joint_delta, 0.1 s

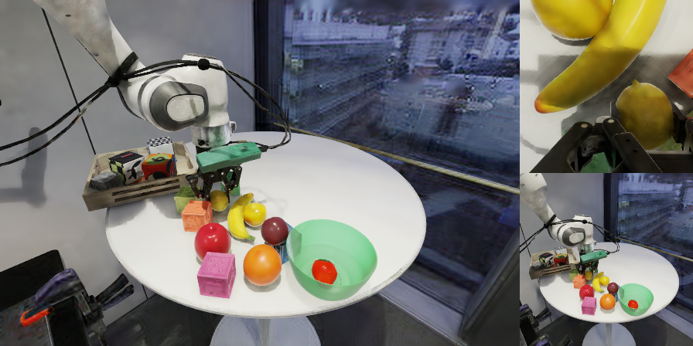R joints 11 20 -7 -130 7 150 -75, 537 37 25, 0 0 -100, -97 25 0, 48. Camera 253 -419 400, 60 63 -48, 72 -69 -1

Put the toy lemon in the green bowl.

R506439485504475430513459
